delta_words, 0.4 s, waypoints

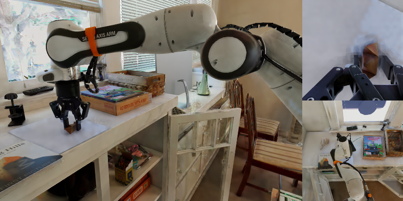R -276 287 637, 0 100 -1, 99 0 -16, 42. Camera 303, 0 29 96, 100 0 0

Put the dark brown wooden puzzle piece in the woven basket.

R away 1 cw 1 close 42
